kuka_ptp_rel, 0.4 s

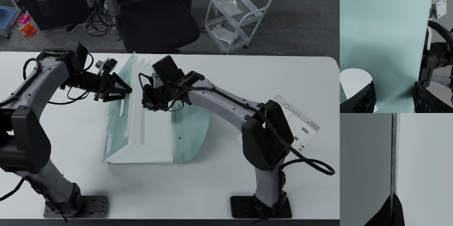R joints 42 119 94 -30 -34 51, 323 106 127, -2 73 -69, 1 -69 -73, 1. L joints -3 105 85 -68 62 -4, 336 145 196, -3 -88 -48, 1 -48 88, 42. Camera -33 15 809, 44 -2 -90, 0 -100 2

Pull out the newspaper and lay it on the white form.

R: PTP_REL {A1 -0.93, A2 -1.70, A3 1.28, A4 -4.52, A5 0.28, A6 -1.65}
R: GRIP(0.0)
L: GRIP(0.0)
